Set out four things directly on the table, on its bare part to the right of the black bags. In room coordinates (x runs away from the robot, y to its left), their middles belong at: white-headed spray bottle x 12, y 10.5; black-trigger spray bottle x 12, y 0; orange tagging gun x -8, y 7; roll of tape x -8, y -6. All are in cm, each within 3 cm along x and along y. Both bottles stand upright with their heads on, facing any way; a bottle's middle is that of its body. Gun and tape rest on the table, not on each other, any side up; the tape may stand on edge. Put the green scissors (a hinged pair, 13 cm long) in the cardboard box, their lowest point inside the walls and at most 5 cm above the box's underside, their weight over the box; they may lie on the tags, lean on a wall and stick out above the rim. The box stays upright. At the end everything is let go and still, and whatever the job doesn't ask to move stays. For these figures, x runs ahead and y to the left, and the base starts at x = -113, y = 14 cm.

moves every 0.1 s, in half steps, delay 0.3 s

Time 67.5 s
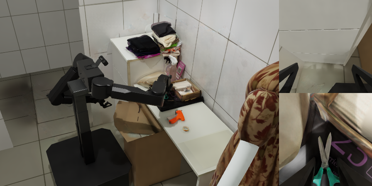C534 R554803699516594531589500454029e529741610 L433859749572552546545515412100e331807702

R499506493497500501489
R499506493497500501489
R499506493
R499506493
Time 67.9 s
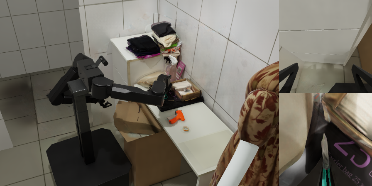C534 R553803700516594531589500455011e529741610 L433859749572552546545515412100e331807702

R498506495
R499506493
R498506495
R499506493
R499506493
R499506493
R493478492
R488452489
R488412492
R496378498
R520364508509504491490
R534376508511510492490
R551420502509518496490
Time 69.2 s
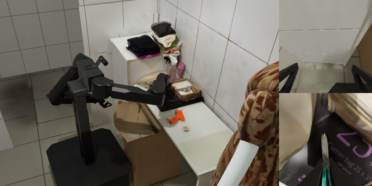C534 R550799696512596526589501454011e529738609 L433859749572552546545515412100e331807702

R572446499508526493490
R581458496508530493490
R574458504508526493490
R571458505506526492490
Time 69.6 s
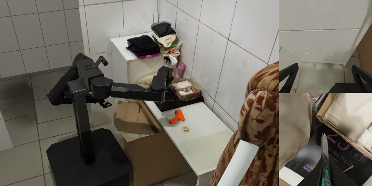C534 R554786696515595527586500449011e528732608 L433859749572552546545515412100e331807702

R574458504506526492490
R577458504506526492490
R580458503506528492490
R579458500506528492490
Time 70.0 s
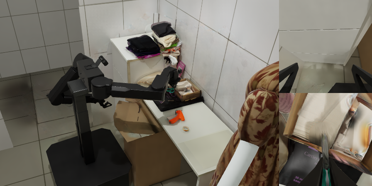C534 R570786694522595523573500431011e529732612 L433859749572552546545515412100e331807702

R579458500508528493490
R576466501508528493490
R573474502506530492490
R549496505505518494490
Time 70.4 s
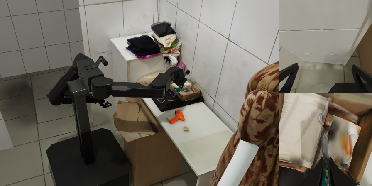C534 R582786693527594520561499421011e529732617 L433859749572552546545515412100e331807702

R528512507505506496490
R514524503
R508508506
R503494511
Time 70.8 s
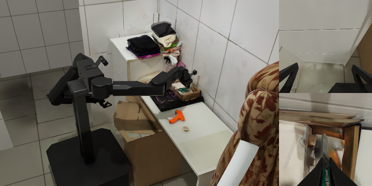C534 R595786692534593516546499411011e529732625 L433859749572552546545515412100e331807702

R504490513
R503496513
R503500513
R503494513
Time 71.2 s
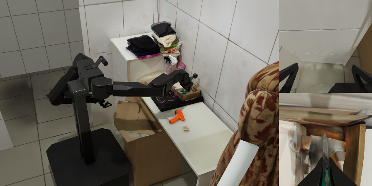C534 R596793691533593516545499411011e529736626 L433859749572552546545515412100e331807702

R503492511
R503494511
R503498511
R502498510
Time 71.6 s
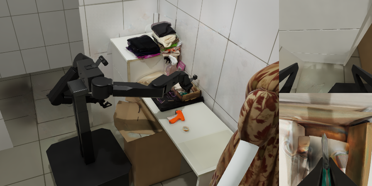C534 R596796692533593516545499411011e529737627 L433859749572552546545515412100e331807702

R499496511
R497494510
R497494510
R497494510
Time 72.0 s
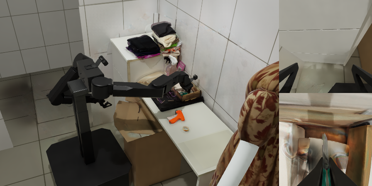C534 R597796692534593516545499411011e529738627 L433859749572552546545515412100e331807702

R497494510
R497494510
R498496508
R498496508
R498496504
R500496500
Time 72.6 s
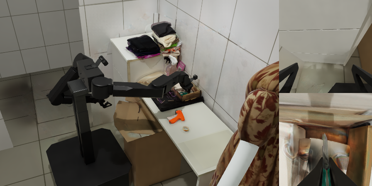C534 R597796692534592517545500411011e529738627 L433859749572552546545515412100e331807702

R501494498
R501496498
R501496498
R501496498
R501496498
R501496498
R501496498
R501496498
R501496498
R500496500
R500496500
R502496501
R500496500
R503496499
R502496501
R503496499
R501496498
R500496500
R502496501500500500525
R502496501500500500525
R501496498500500500520
R501496498
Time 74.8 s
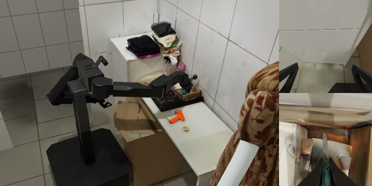C534 R597796693534592517546500411013e529738628 L433859749572552546545515412100e331807702

R502496501
R500496500
R501496498
R495468497
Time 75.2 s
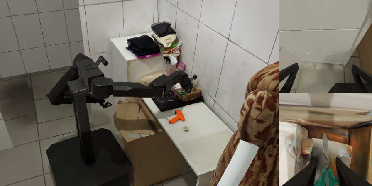C534 R597796693534592517546500411035e529738627 L433859749572552546545515412100e331807702

R486440497
R480412499503496495500
R475398501506494492500
R470424507512486486511
R467450512518478478511
R459470510518474478515
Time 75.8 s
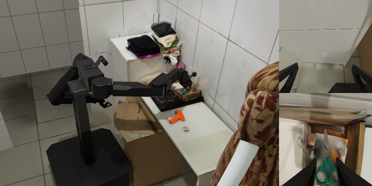C534 R594789692533593517545500411035e529735625 L433859749572552546545515412100e331807702

R455476508518476478510
R451490513515476479514e495536439
R447496515515474479509e494540445
R448496518519474481513
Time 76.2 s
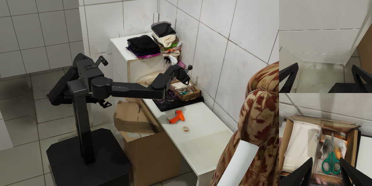C534 R589775694545583534556503417051e529732612 L433859749572552546545515412100e331807702

R453492512517476480510
R457490514517476480514
R457496518515476479510
R456498525520476483510
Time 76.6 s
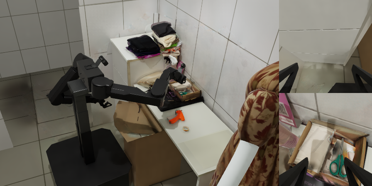C534 R581771698551569552570503428067e527738602 L433859749572552546545515412100e331807702

R456498529523476487506
R462502530522478489509
R466502532522478489506
R470504532521480490508
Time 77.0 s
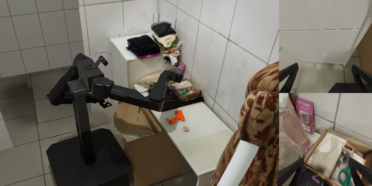C534 R573768703549551570581501442082e526742596 L433859749572552546545515412100e331807702

R476508528517484493506e497538505
R483508525513486493500e498534508
R491510518508492497500
R492508516505494498506
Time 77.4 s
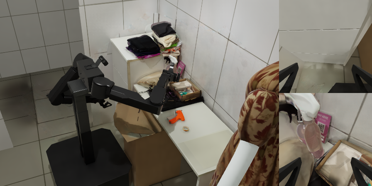C534 R567766710541534585590502456092e526747595 L433859749572552546545515412100e331807702

R492504516508494497506
R491510518506494496500
R489514517505494498500
R490510515505494498500
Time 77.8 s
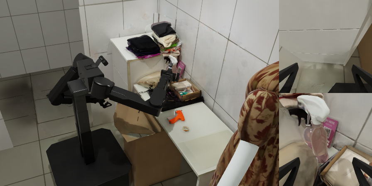C534 R565765713536526589592501462097e525751596 L433859749572552546545515412100e331807702

R490508515505492498500
R493508514505494498500
R498510508
R498514504
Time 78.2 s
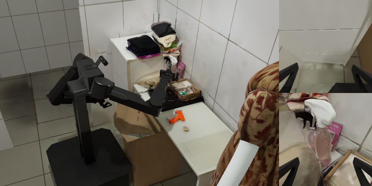C534 R563765716533520592594501467099e526753597 L433859749572552546545515412100e331807702

R496510503
R498510504
R496506503
hold
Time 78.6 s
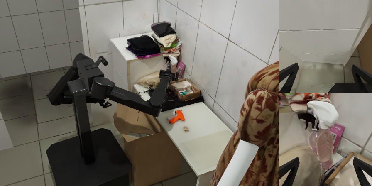C534 R562765717531518593595500468099e526753598 L433859749572552546545515412100e331807702

hold
hold
R506508523
R513518545
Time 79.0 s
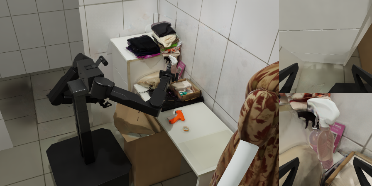C534 R562766717531519593595501468099e526754598 L433859749572552546545515412100e331807702

R518526561
R521530560
R527528552
R525520542
R523512534
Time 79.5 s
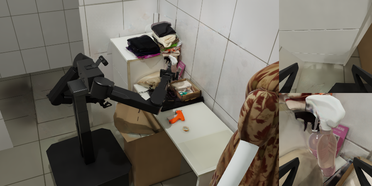C534 R564769726531517594595501469099e527756607 L433859749572552546545515412100e331807702

R514508521
R510508521
R507506522
R508508524
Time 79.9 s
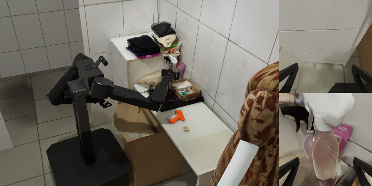C534 R568773734531517593595502468099e528758616 L433859749572552546545515412100e331807702

R503506520
R504506518
R502504519
R502502519
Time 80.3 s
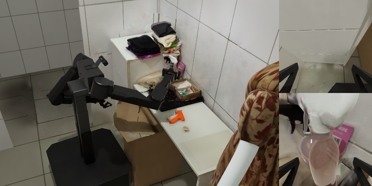C534 R569774737532517593594502467099e528758620 L433859749572552546545515412100e331807702

R500500518
R501496512
R498494508
R497492505
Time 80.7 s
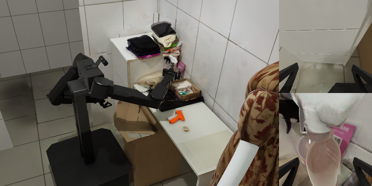C534 R570775740532517593594503467099e528758623 L433859749572552546545515412100e331807702

R497492505
R497492505
R497492505
R498492504498498499460
R499492502498500499460
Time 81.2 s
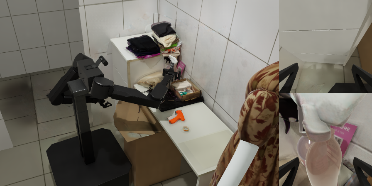C534 R570776740532518593594502467099e528758624 L433859749572552546545515412100e331807702

R504490500501502498460
R503488499501500498480e499504497
R503488499501500498485
R503490499504500502486
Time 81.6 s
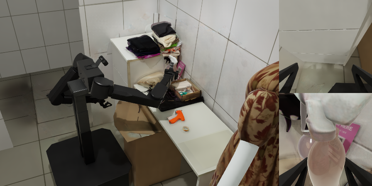C534 R570776741531519593595501468061e528757625 L433859749572552546545515412100e331807702

R500498500503500504486
hold
hold
hold
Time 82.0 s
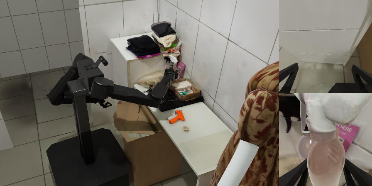C534 R570776741531520593595500468058e528757624 L433859749572552546545515412100e331807702

R498504499
hold
hold
hold
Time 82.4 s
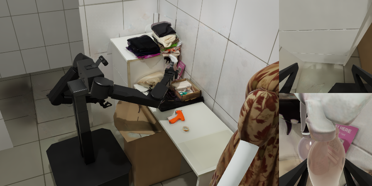C534 R570775741531519593595501468058e528758624 L433859749572552546545515412100e331807702

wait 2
R502466496
R503436495
R505392489
R508354484505500491490
R519358467505502489490
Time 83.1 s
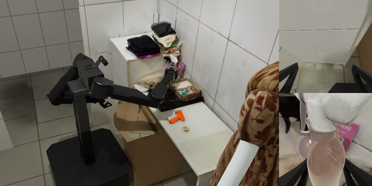C534 R570776741531522593595503468058e528757624 L433859749572552546545515412100e331807702

R521388455505502491490e504464462
R529440439502506496490e500490451
R535468431502510496490
R534490425499512497490
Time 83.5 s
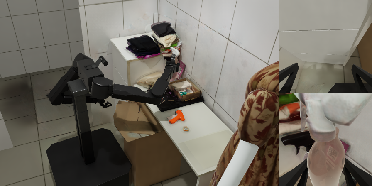C534 R571756738531521593595502468058e529750621 L433859749572552546545515412100e331807702

R532496424499510497490
R528498427499508497490
R532498429501510498490
R530496428501510498490
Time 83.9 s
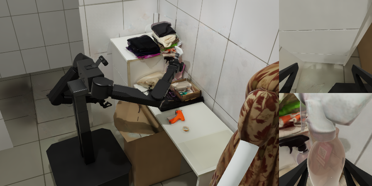C534 R578750725537519591592501462058e529749612 L433859749572552546545515412100e331807702

R531496426500510500490
R531496426500510500490e487510451
R531496426501510498490e485512454
R530498428501510498490
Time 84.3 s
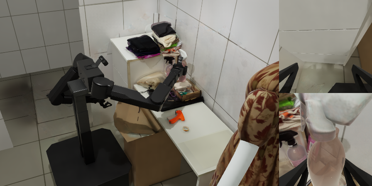C534 R585750712544519588590501456058e527749602 L433859749572552546545515412100e331807702

R531498426499510497490
R533492422499510497490
R536494422498512499490
R538498421500512500490
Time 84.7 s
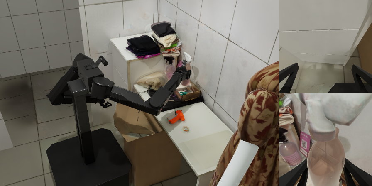C534 R591751699549519585587502450058e525751594 L433859749572552546545515412100e331807702

R538502421500512500490
R542504418500514500490
R540502417500514500490e483506467
R537510418500512500490e484510469
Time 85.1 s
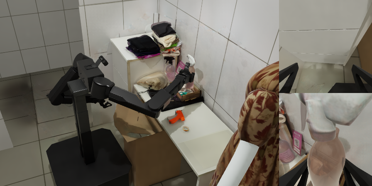C534 R596750686553519582584501445058e522750587 L433859749572552546545515412100e331807702

R536518420498512499490
R536534422496510500490
R535538423498506499490
R532548429497506501490
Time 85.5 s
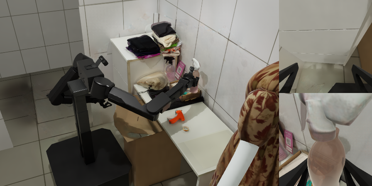C534 R602751674558518579580502441058e520751581 L433859749572552546545515412100e331807702

R531556431496508500490
R520536452496506500490
R516538459496504503490
R511538465
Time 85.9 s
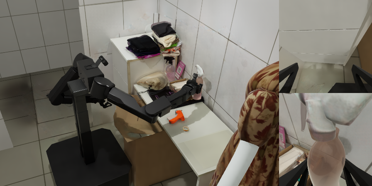C534 R607759663560517578579502439058e518752578 L433859749572552546545515412100e331807702

R513544462
R513538466493504501490
R508530475494504499490
R505524482e496512495
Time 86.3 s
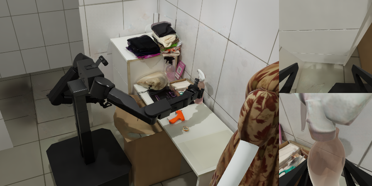C534 R609764657560517578579502439058e517753577 L433859749572552546545515412100e331807702

R503528486
R503522490
R503514495
R501512498
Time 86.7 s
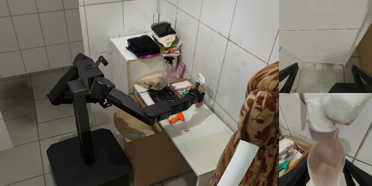C534 R611771654561519577578501438058e517755577 L433859749572552546545515412100e331807702

R500518500
R499520497
R499514497
R501508498
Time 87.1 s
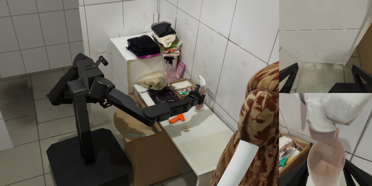C534 R611773653561518577578501437058e517756577 L433859749572552546545515412100e331807702

hold
hold
hold
hold
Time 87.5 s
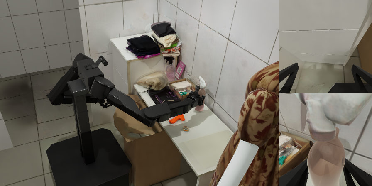C534 R611775653562519577578501437058e516757577 L433859749572552546545515412100e331807702

hold
hold
hold
hold
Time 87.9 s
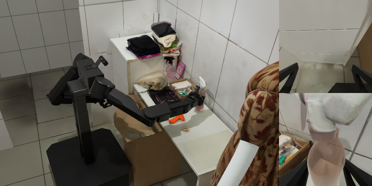C534 R611775653562519577578501437058e517757577 L433859749572552546545515412100e331807702

hold
hold
hold
hold
R500498500500500500529
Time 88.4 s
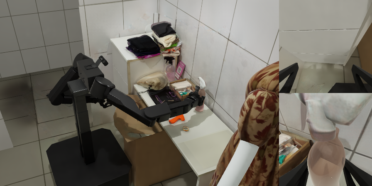C534 R611776653561519577578500437058e517757577 L433859749572552546545515412100e331807702

R500498500500500500528
R498498499500500500520
hold
hold
hold
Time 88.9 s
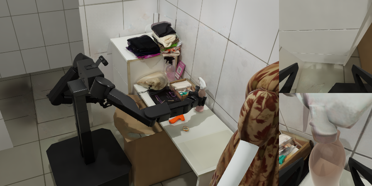C534 R611776653562519577578500437083e517757577 L433859749572552546545515412100e331807702

hold
R484492478
R467488459
R453488438
R452492432
R441484461499496502496
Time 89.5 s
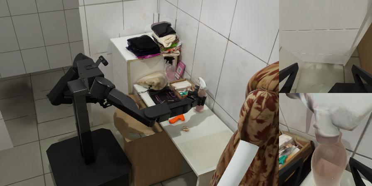C534 R610775653561518577578500438084e516757576 L433859749572552546545515412100e331807702

R431478485502492501500
R433476522504488497485
R439480545504486497488
R447480560504484500484
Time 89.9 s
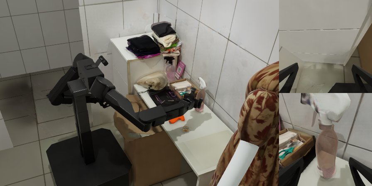C534 R600771642561519577578500438082e508754563 L433859749572552546545515412100e331807702

R450484567504486500490
R458486568505488498487e508524515
R455486578505482498492e511530522
R459494580504482500500
